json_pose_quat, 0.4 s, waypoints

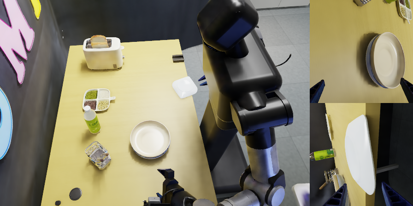R -29 -329 28, 93 8 -34, -34 -2 -94, 48. L 309 289 161, 46 -65 -61, -11 -72 69, 103. Camera 353 550 1105, -6 -57 -82, -99 11 0
{"right": {"position": [-0.029, -0.329, 0.028], "rotation": [0.424, -0.603, 0.556, -0.384], "gripper": 0.048}, "left": {"position": [0.309, 0.289, 0.161], "rotation": [0.373, 0.896, 0.038, 0.239], "gripper": 0.103}}

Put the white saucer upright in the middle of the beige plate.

{"right": {"position": [0.010, -0.323, 0.013], "rotation": [0.427, -0.604, 0.549, -0.389], "gripper": 0.047}}
